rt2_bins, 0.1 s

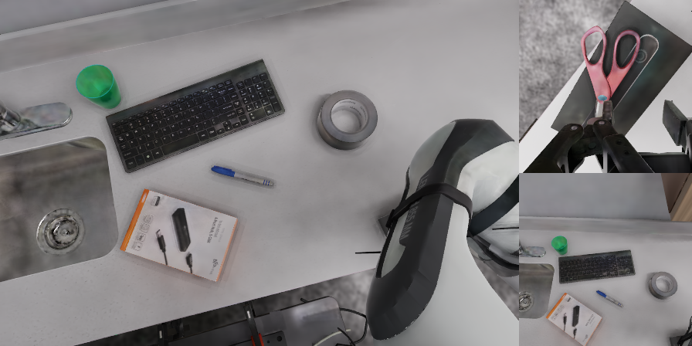R 306 -496 153, 0 -6 -100, 78 62 -3, 48. Camera 294 -150 758, 25 -7 -97, -26 -97 0

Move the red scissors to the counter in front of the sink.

0 125 122 128 130 128 132 106
